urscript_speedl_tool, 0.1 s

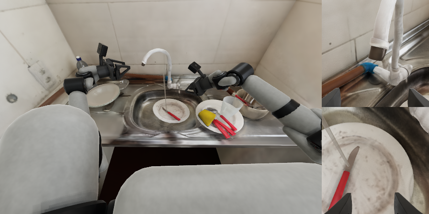R 141 392 507, -57 67 47, 63 -1 78, 32. L -175 288 561, 76 11 64, 64 -1 -77, 50. Base. Camera 523, 0 72 70, 100 1 0

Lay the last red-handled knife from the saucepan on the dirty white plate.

speedl(in_tool([-0.030, 0.065, -0.138, -0.10, -0.06, 0.03]), a=5) # right
rq_move(160) # right
speedl(in_tool([0.000, 0.000, 0.000, 0.00, 0.00, 0.00]), a=5) # left
rq_move(116) # left
set_base([0.000, 0.000, 0.00])
